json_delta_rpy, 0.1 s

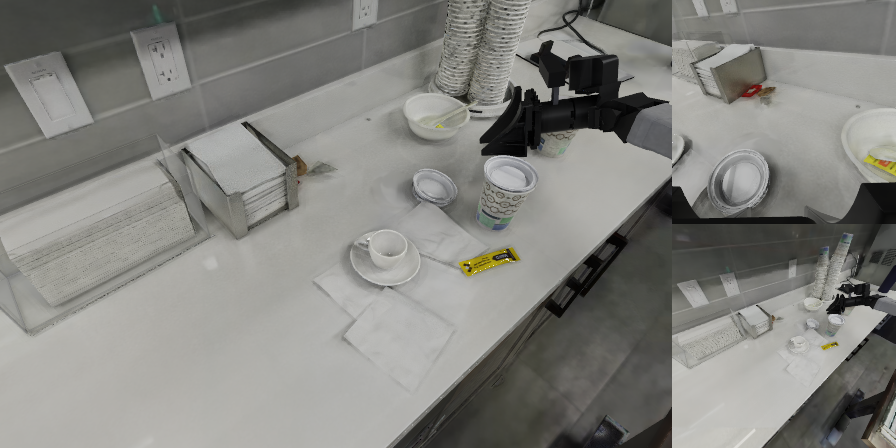R 640 -38 88, 71 65 -28, 63 -76 -16, 47. Camera 303 622 592, 52 -43 -74, -62 -78 2

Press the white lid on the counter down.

{}
